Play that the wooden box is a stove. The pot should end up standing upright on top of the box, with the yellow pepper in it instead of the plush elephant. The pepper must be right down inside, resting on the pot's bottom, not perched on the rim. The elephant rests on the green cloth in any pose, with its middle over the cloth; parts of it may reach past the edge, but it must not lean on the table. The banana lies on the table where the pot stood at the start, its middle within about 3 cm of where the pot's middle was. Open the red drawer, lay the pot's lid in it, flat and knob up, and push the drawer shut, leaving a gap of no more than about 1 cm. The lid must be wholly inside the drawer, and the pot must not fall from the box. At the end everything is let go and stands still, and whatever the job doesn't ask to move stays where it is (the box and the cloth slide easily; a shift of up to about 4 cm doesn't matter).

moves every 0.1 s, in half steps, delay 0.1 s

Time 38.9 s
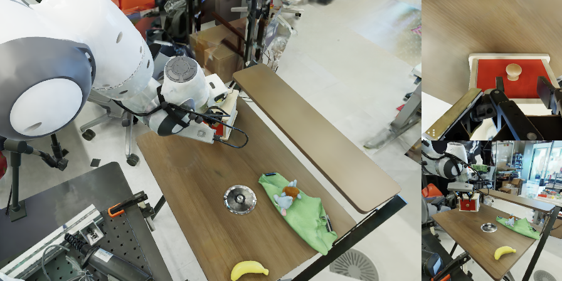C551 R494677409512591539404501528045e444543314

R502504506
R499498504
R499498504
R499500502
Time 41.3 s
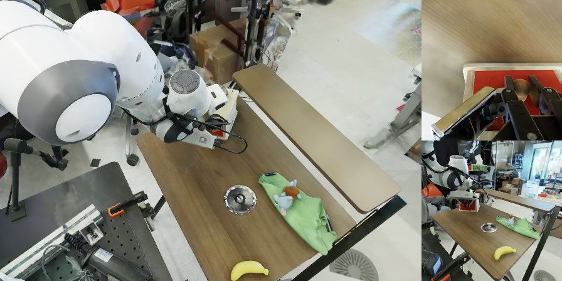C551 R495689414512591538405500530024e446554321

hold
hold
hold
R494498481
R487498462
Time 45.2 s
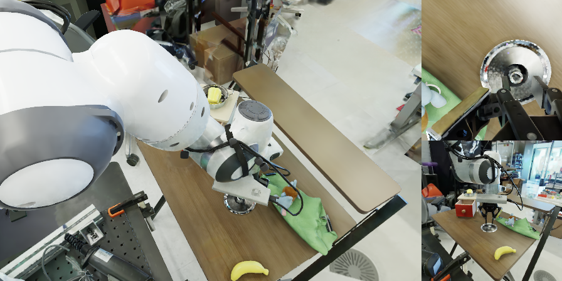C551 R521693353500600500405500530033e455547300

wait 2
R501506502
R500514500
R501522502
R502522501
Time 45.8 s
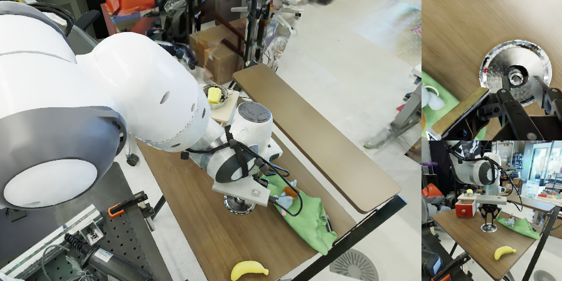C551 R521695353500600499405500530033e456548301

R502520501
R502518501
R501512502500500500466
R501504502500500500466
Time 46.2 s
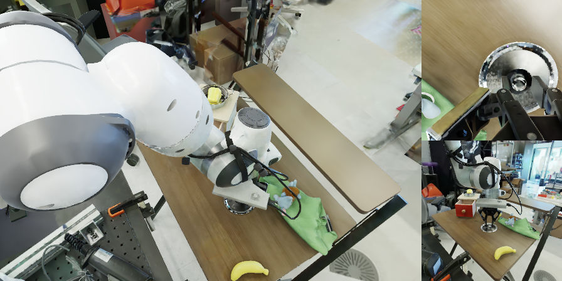C551 R521698353500600499405500530032e457551302

R501500502500500500469
R500500500500500500479
R500500500500500500483
R500500500500500500483
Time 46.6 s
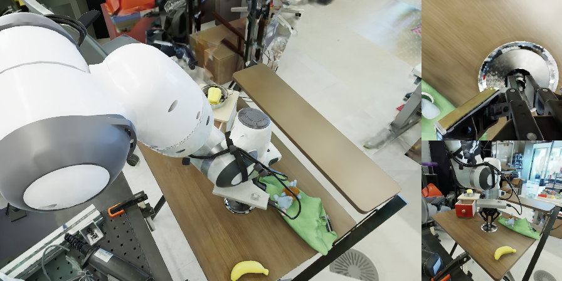C551 R521699353500600500405500530017e457550302

R500500500500500500483
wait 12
R500474500
R500448500
R492404507
R484380515
R465384544497500503490
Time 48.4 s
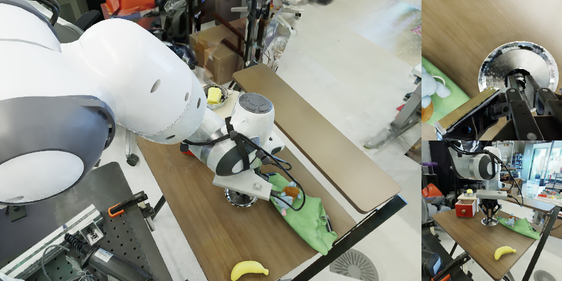C551 R521685354501600499405501530017e453543300

R448402565491500505490
R433444597485500506490
R431468606481502506490
R432486610481502506490
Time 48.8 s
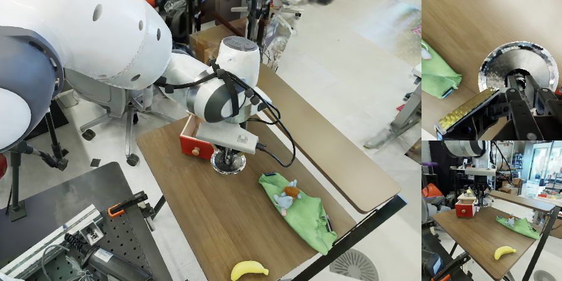C551 R509667370498600492405500530017e443535305

R436490609483500505490
R440490601481500508490
R443492596481500508490
R464506567488500503490
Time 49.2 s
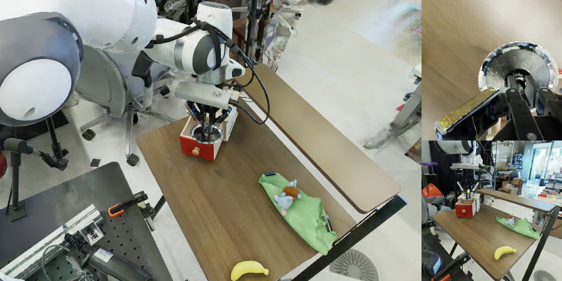C551 R494664393493597478405500530017e440542318

R480516539
R498512509
R503502503
hold
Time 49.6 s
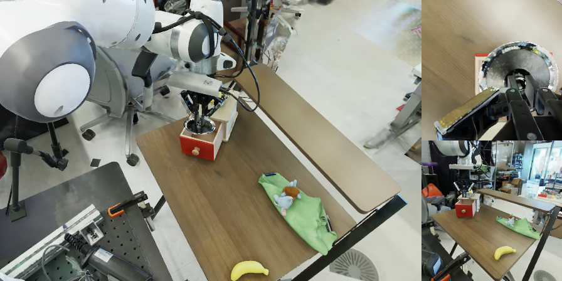C551 R490666400493596475405501530017e439549324

hold
hold
R501518502
R502536506
R505542515
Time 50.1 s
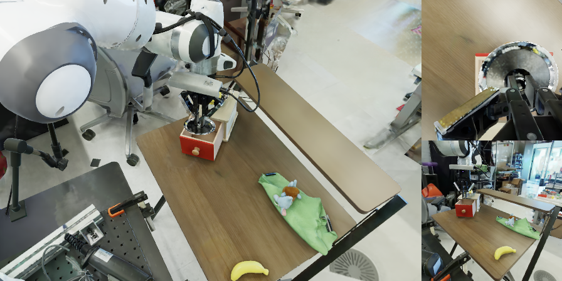C551 R490668400493596475405501530017e440550325

R508534521504500499490
R510520526508500498490
R510516526508500498490
R508526519515500495490
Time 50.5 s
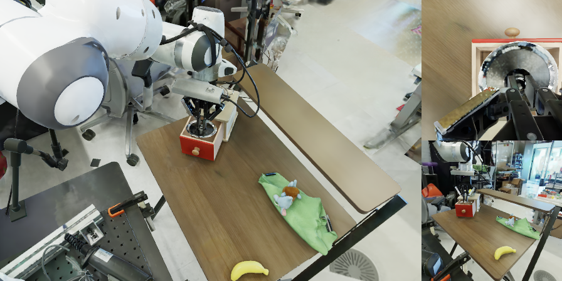C551 R492675404493597478405500530017e441555326

R504534513525500493490
R498540501531500491490
R496538495529500491490
R497538497517500495490
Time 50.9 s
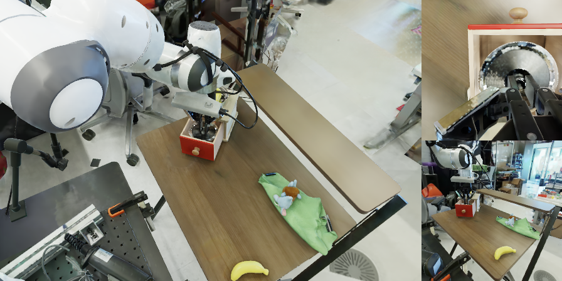C551 R493682406499600495405500530017e443553324

R498542499
R501534504
R504528505
R501512502
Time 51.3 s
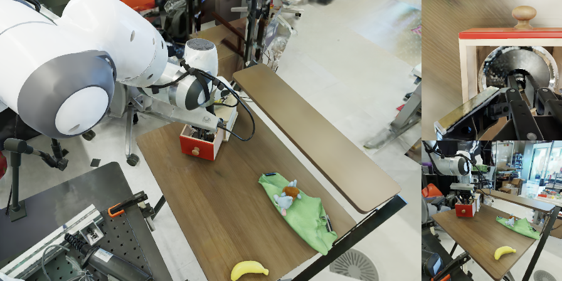C551 R492690406500600500405500530017e444554323

hold
hold
hold
hold
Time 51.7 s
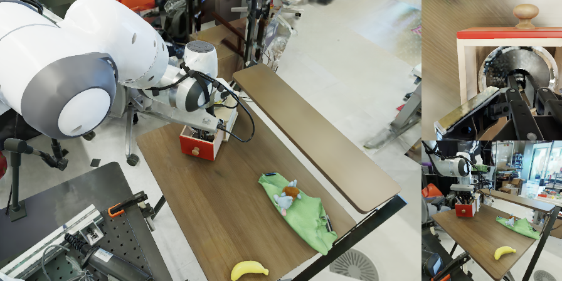C551 R492691406500600500405500530017e445555324

hold
R502500499500500500514
R502500499500500500505
R500500500500500500505
hold
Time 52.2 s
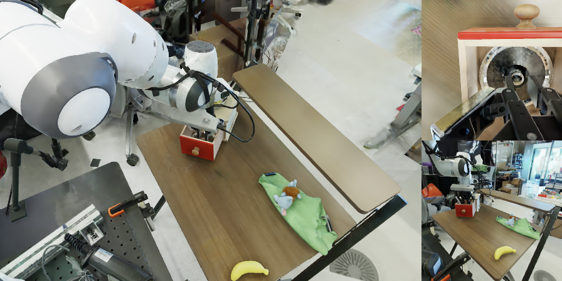C551 R492691406500600500405500530023e444555324

hold
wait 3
R500476500
R500452500
R499420498
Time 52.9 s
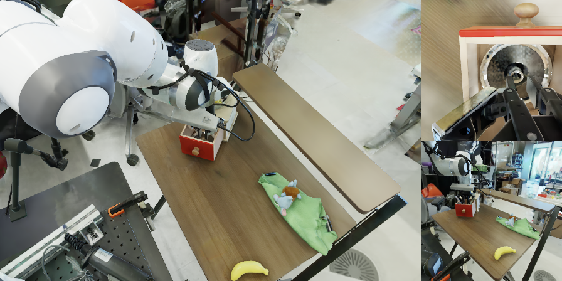C551 R493688406501600500405501530022e444553323

R497408497
R490422482502500501478
R486440467504500501478
R473474431512498497481
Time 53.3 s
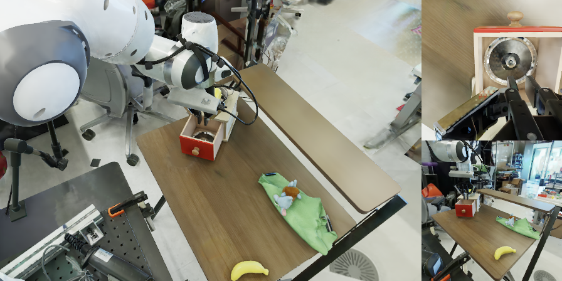C551 R492670404501600501405501531014e440542317

R468490405517498495491
R460514393521500494500
R465522404523500493500
R477556442514500498500
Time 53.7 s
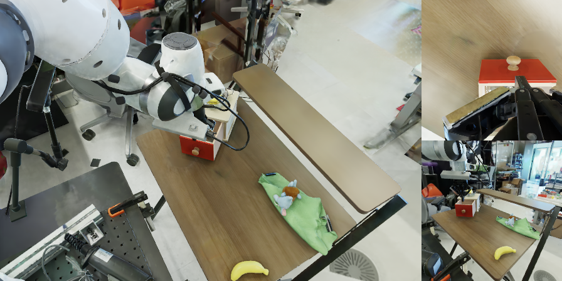C551 R487669387504599510405501531000e436530306

R487582469
R502584508
R508572521
R513536536
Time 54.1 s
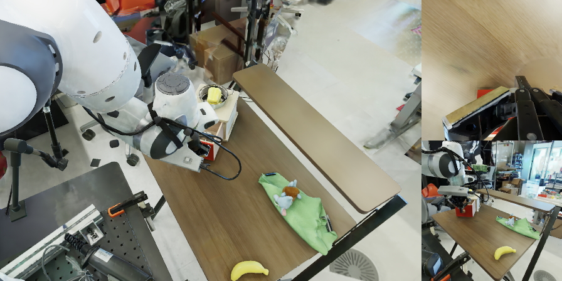C551 R484685379505599516405499531000e441535307

R519514549
R523502562
R522502568
R523504572
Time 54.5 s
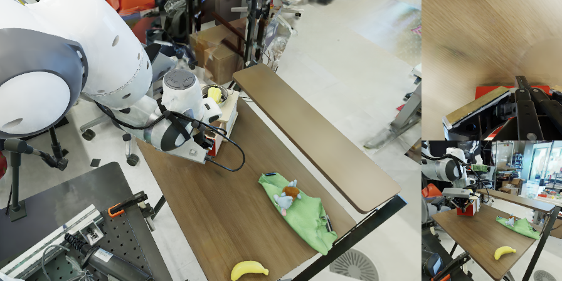C551 R487688390505598516405500531000e443541313

R523504570
R522504560
R520504553
R513502538
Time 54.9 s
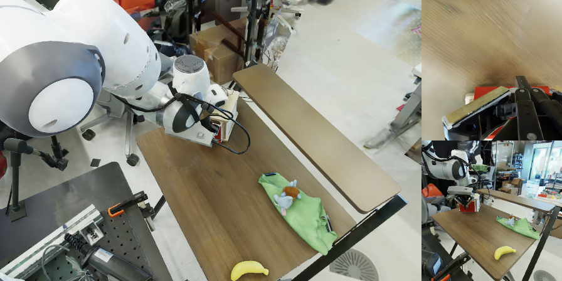C551 R491688403505599516405500530000e444548319

R510502528
R504502513
R504502505
hold
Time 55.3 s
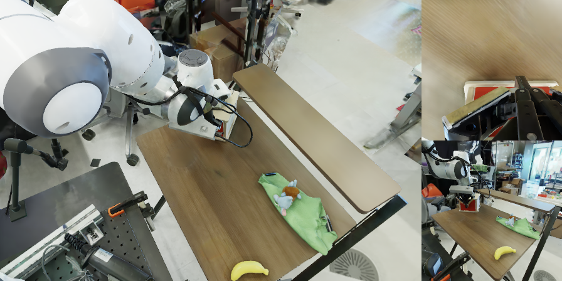C551 R493689408505599516405500531000e444550321

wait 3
R493486483
R487472464
R490462430
R495466414
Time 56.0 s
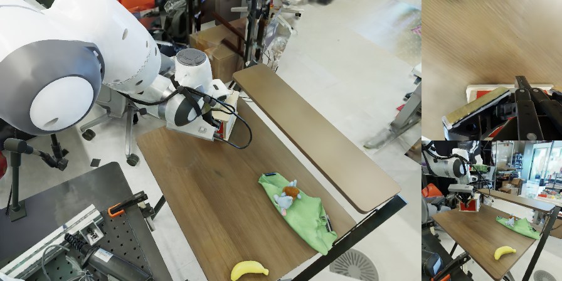C551 R492685403505599516405500531000e443546318

R514484392499522502540
R528496383497544505540
R539502378495544504540
R540504380497540505540
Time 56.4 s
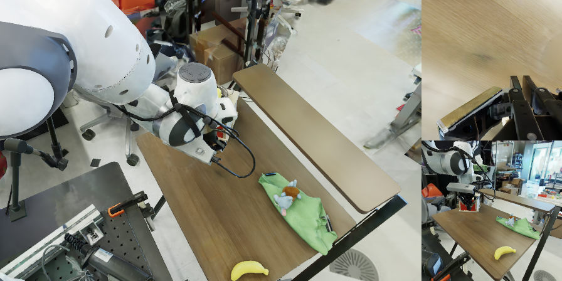C551 R497682380506599512414499550016e442537309

R541504377497540505533
R541504377497538505525
R538504380495538504516
R538504382495538504507
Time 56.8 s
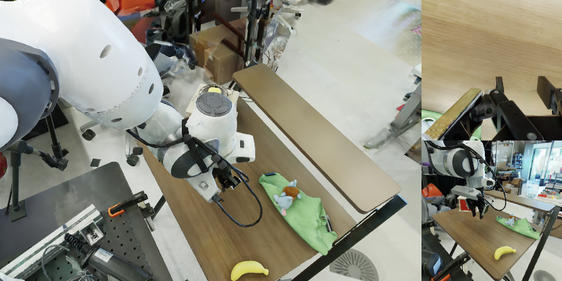C551 R506684353505600508433498574050e444534301

R540504380495538506500
R541504379497538505500
R541504379495540506500
R538506380495540506500
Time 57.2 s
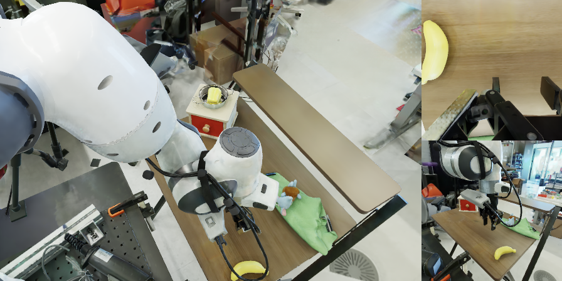C551 R516685327503600503459499591053e446533294

R535510398495536506500
R534518409497534505500
R520528446499520502500
R511534474
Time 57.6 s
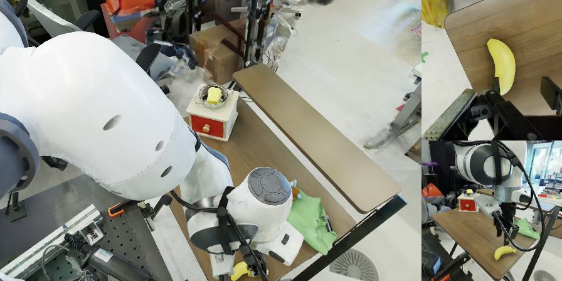C551 R523688305500600500484500599053e450534289

R503520495
R502506499
R502496501
hold
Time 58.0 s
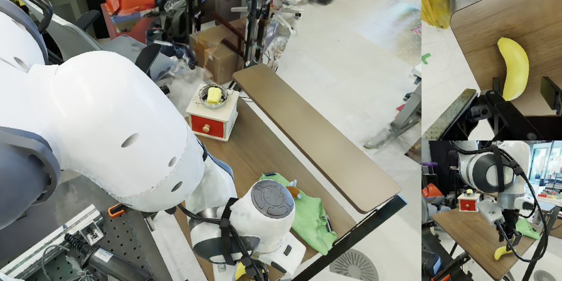C551 R524691303500600500485500599053e452537288

hold
hold
hold
hold
hold
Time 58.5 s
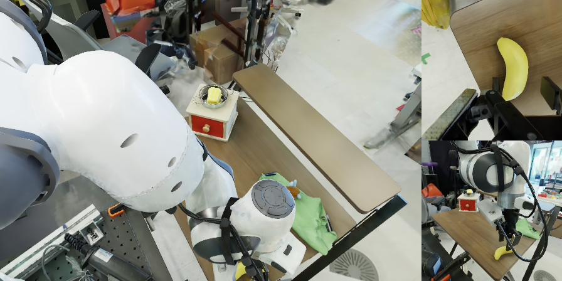C551 R524691303500600500485500599053e452537288

R498508501
R498514501
R500520500
R502518501
R502518501
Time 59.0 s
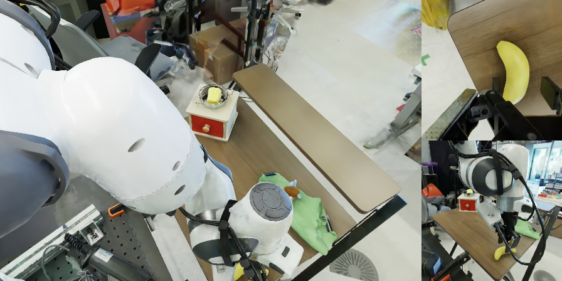C551 R523694303500600500485500599053e454539288

R502516501
R502518499
R504518499
R504512501500500500460
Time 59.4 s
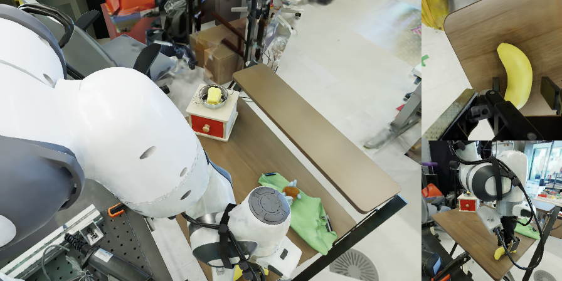C551 R523697303500600500485500599053e455541289

R504504501500500500460
R502498501500500500460
R500498500500500500460
R500498500500500500468
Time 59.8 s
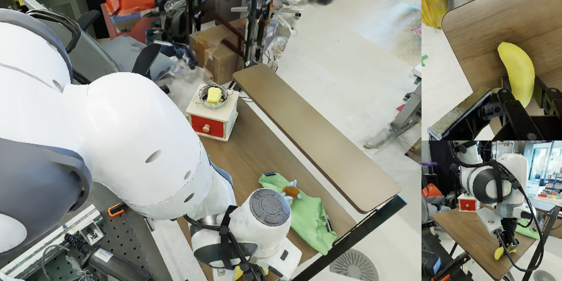C551 R523698303500600500485500599029e456542289

R500498500500500500473
R500500500500500500473
R498500501500500500473
hold
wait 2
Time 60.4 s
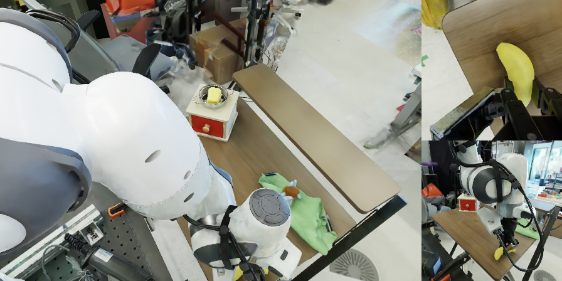C551 R523698303500600500485500599026e455541289

hold
R499478502
R498456507
R482448537500494500490
R469458563498490501490
R454484597498480501490
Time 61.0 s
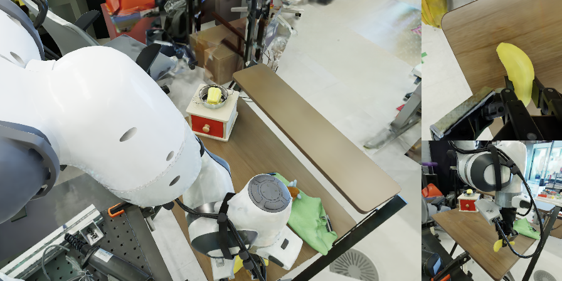C551 R521690309500600500482500598026e451536290

R451496608498472501490
R449502611500474500490
R452502612499476498490
R452502612498476499490
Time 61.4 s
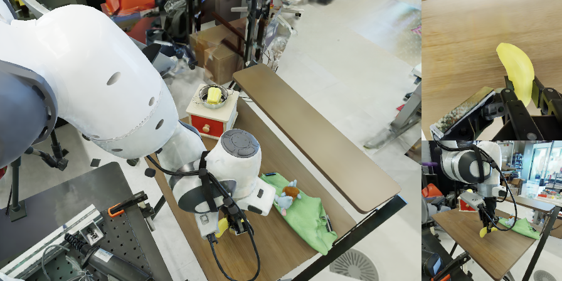C551 R510689332500600500463500593026e446535299

R450504615498476501490
R452506614498476501490
R456506611500478500490
R454506614500478500490
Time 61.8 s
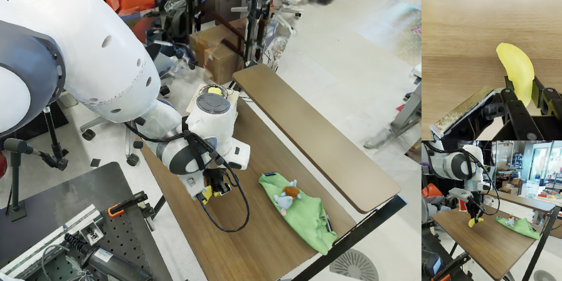C551 R499689358500600500446500584026e441536309

R455504616498476501490
R455504616498476499490
R453504616498476499490
R454506612498474501490
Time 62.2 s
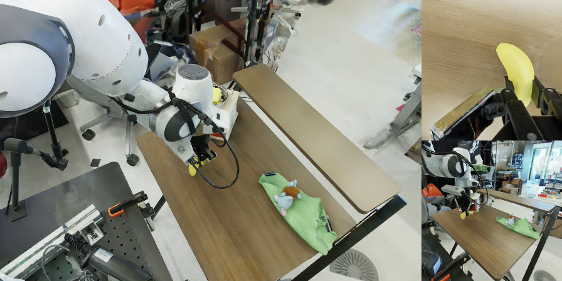C551 R488689383500600500431500572026e438541319

R460506610498472501490
R470510588500480500490
R474516568500490500490
R489526533
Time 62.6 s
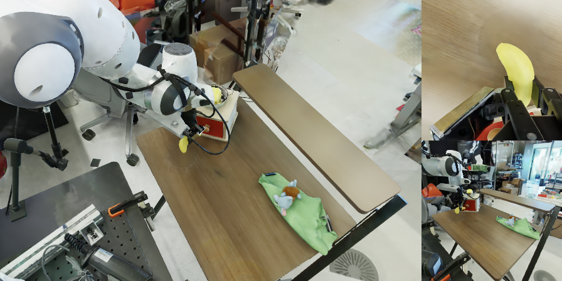C551 R479690403500600500420500560026e435547326

R500534513
R506536500
R507532502
R504516501
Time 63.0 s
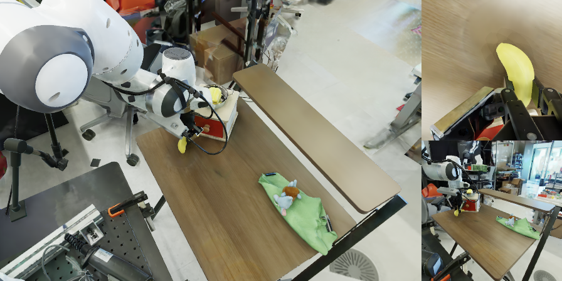C551 R477697407499600500419499559026e436553330

R504504501
R504500501499500498524
R502500499499500498524
R501502498498500499524
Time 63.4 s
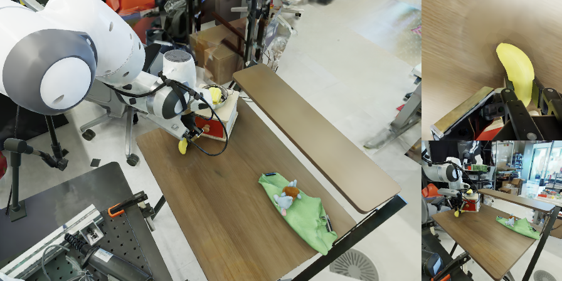C551 R477698407499600500419499558029e436554331

R501502498498502499517
R502500499499500498508
hold
hold
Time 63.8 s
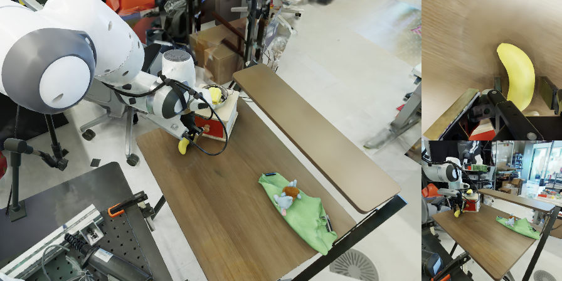C551 R478698407500600500419500559050e436554331

hold
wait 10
R500482500
R500462500
R498430499
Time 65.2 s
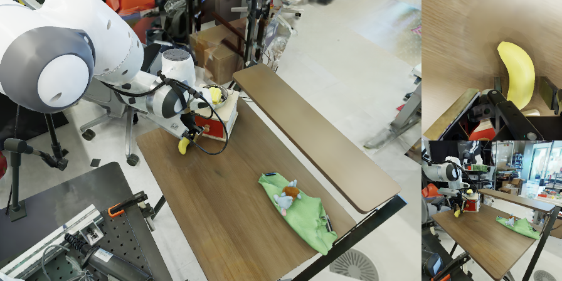C551 R478696407501600500419501558050e435552330

R495412497
R495408497
R497414497
R498442499
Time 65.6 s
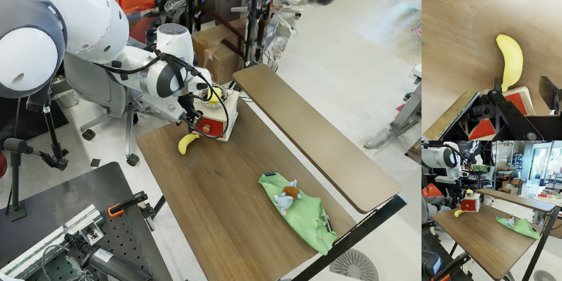C551 R478680407502600500419501559050e432543325

R498462499
R498488499
hold
hold
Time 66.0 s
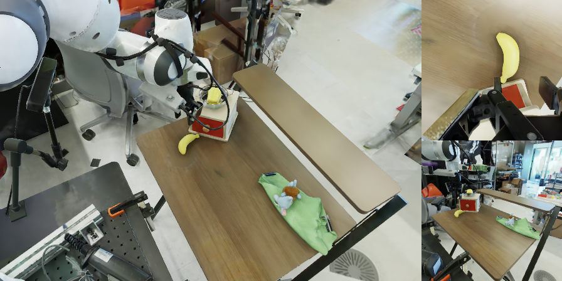C551 R478671407501600500419501559050e430538322

hold
hold
hold
hold
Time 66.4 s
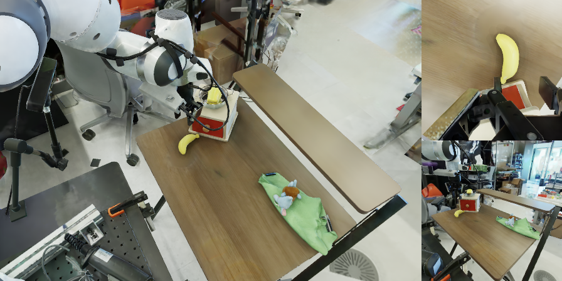C551 R478671407501600500419501558050e430538322

hold
hold
hold
hold
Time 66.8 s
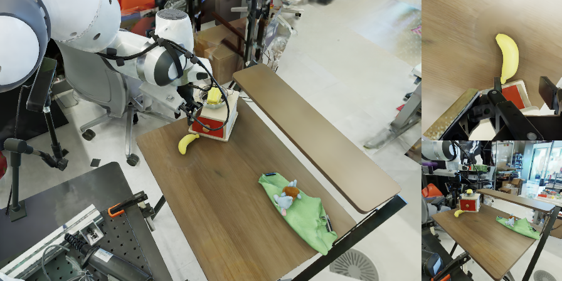C551 R478671407501600500419501558050e430538322

hold
hold
hold
hold
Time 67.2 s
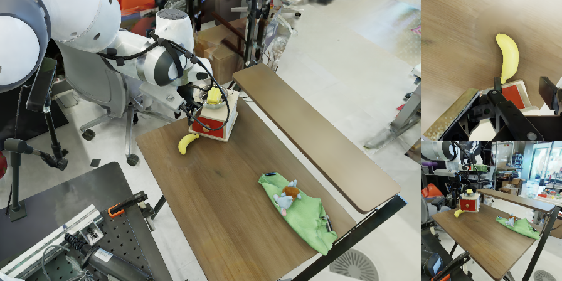C551 R478671407501600500419501558050e430538322

hold
hold
hold
hold
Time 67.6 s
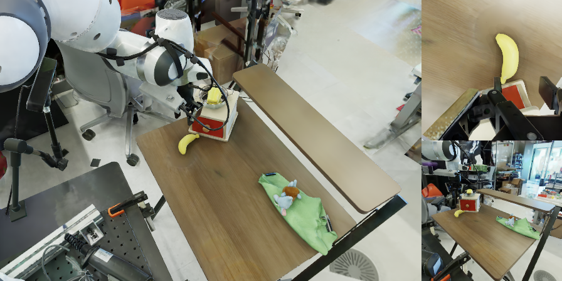C551 R478671407501600500419501558050e430538322

done
